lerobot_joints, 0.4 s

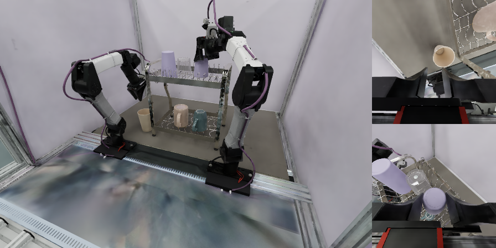R joints 30 80 104 -41 -23 -8, 309 -63 433, 56 78 -27, 81 -58 -1, 65. L joints -1 66 72 -75 11 17, 207 279 208, 35 -20 -92, -36 -93 7, 42. Camera -578 -304 584, 81 29 -51, 34 -94 0
{"right_j1.pos": 29.6, "right_j2.pos": 79.9, "right_j3.pos": 104.2, "right_j4.pos": -41.3, "right_j5.pos": -23.4, "right_j6.pos": -7.9, "right_grip.pos": 71, "left_j1.pos": -1.1, "left_j2.pos": 65.7, "left_j3.pos": 71.9, "left_j4.pos": -74.8, "left_j5.pos": 11.1, "left_j6.pos": 17.1, "left_grip.pos": 45}

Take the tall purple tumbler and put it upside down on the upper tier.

{"right_j1.pos": 30.2, "right_j2.pos": 78.1, "right_j3.pos": 101.3, "right_j4.pos": -38.3, "right_j5.pos": -22.3, "right_j6.pos": -7.9, "right_grip.pos": 26, "left_j1.pos": -2.5, "left_j2.pos": 66.0, "left_j3.pos": 65.9, "left_j4.pos": -69.9, "left_j5.pos": 8.7, "left_j6.pos": 14.8, "left_grip.pos": 46}
